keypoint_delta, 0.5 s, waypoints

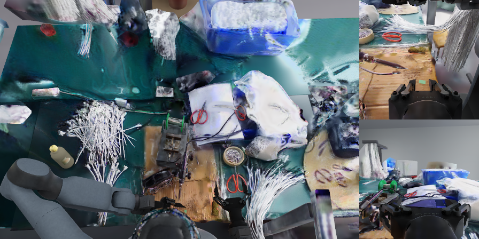R 195 1116 310, -10 10 99, 100 1 10, 103. L 15 1258 209, 79 62 -1, -1 0 -100, 32. Camera 1273, 0 89 46, 100 0 0

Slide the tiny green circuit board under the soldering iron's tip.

R500500500 L502509499500501533499501469
